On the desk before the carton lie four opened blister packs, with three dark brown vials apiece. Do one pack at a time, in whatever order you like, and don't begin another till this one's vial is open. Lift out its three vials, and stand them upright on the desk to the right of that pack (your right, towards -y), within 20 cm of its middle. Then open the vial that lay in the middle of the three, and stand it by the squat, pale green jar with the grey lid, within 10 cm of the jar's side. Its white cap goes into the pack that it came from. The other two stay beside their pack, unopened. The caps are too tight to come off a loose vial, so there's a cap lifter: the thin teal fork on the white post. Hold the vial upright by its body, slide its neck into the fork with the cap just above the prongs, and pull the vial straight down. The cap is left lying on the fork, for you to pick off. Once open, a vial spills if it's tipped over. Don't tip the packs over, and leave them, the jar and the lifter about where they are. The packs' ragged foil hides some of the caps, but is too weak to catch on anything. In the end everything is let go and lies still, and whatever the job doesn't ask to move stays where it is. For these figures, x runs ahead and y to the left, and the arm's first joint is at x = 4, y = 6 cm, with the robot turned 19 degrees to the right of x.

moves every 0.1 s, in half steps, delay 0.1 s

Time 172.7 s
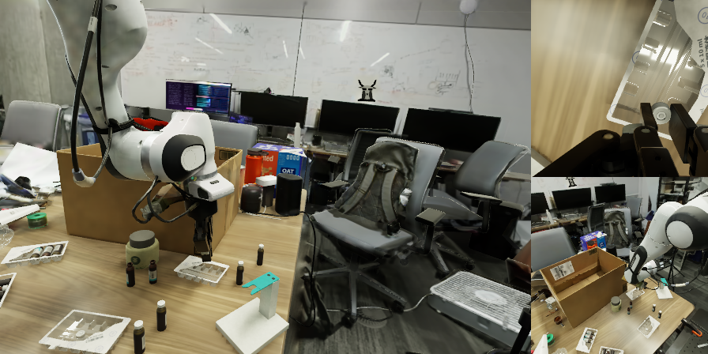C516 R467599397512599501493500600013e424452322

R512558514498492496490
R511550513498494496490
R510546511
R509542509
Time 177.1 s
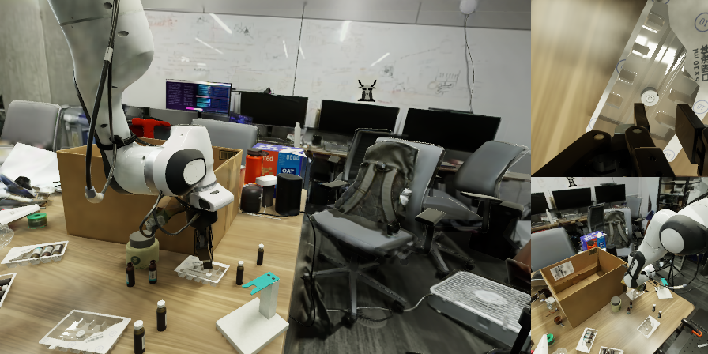C516 R466604400515599503487499599022e424456325

R410440462513492489500
R435462468512494492500
R438468471512494492500
R439470472512494492500
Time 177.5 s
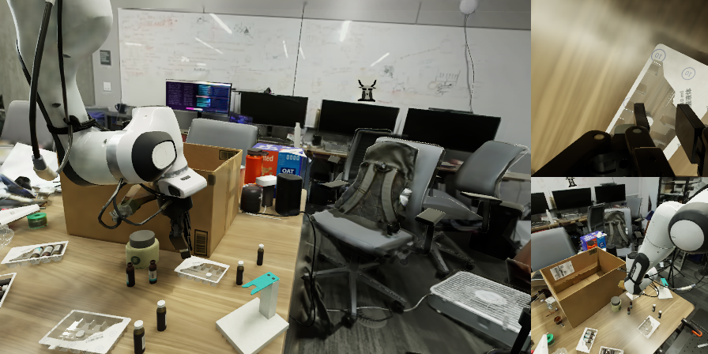C516 R453596395518598508483495598022e415448318

R430468472513494489500
R443472479510494493500
R435474481510494493500
R432474480512494492500
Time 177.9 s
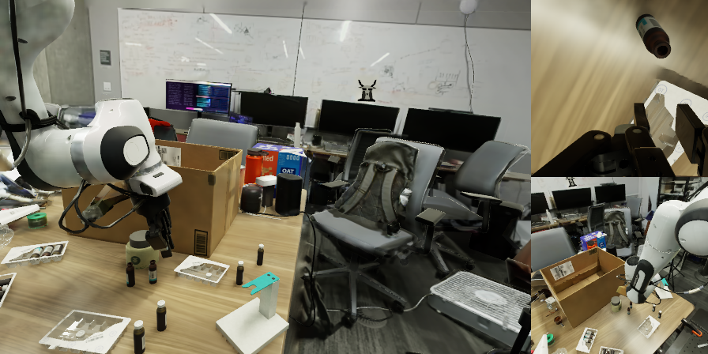C516 R443593391521597513480491598022e407444313

R427474479513494491500
R441478485512494492500
R436480485512494492500
R435480486512494492500
